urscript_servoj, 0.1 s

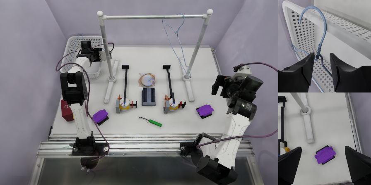R joints -30 48 62 -45 -19 -11, 244 -383 275, 86 -11 -50, -13 -99 0, 86. L joints 3 126 101 -15 10 87, 611 345 115, 76 -13 -64, -65 -10 -75, 33. Camera -177 35 956, 50 0 -87, 0 -100 0
servoj([-0.5206, 0.8344, 1.0804, -0.7869, -0.3372, -0.1929]) # right
rq_move(0) # right
servoj([0.0535, 2.2039, 1.7639, -0.2601, 0.1711, 1.5122]) # left
rq_move(157) # left

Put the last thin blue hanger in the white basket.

servoj([0.1047, 2.0022, 1.6194, -0.2416, 0.2175, 1.4871]) # left
rq_move(137) # left
